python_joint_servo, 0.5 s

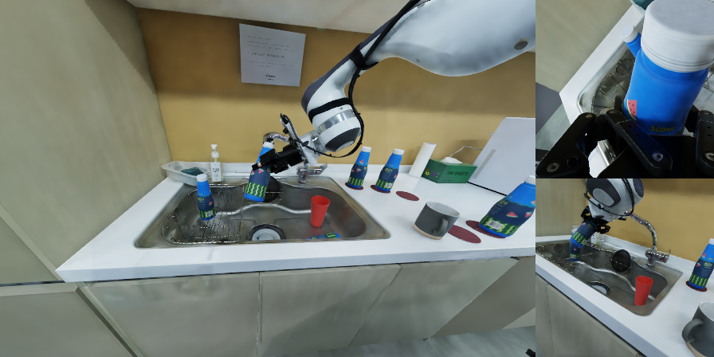R joints -9 23 30 -111 72 140 107, 633 344 165, 20 83 -52, 63 -51 -58, 64. Camera 122 382 379, 89 -13 -43, -12 -99 5
arm.servo_j([-0.160, 0.394, 0.522, -1.937, 1.257, 2.436, 1.864])
arm.gripper.move(0.064)

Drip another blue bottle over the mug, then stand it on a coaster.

arm.servo_j([-0.278, 0.175, 0.480, -2.117, 1.327, 2.262, 2.037])
arm.gripper.move(0.024)
